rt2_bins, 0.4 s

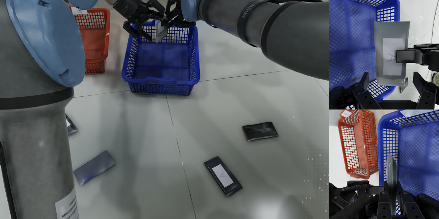R 748 -26 191, 4 70 -71, -4 -71 -70, 14. L 711 -1 186, -5 -70 -71, -3 -71 71, 78. Camera 0 -3 703, 60 -2 -80, -1 -100 2

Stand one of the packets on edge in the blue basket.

0 128 118 139 128 128 128 254 129 140 140 128 128 128 29
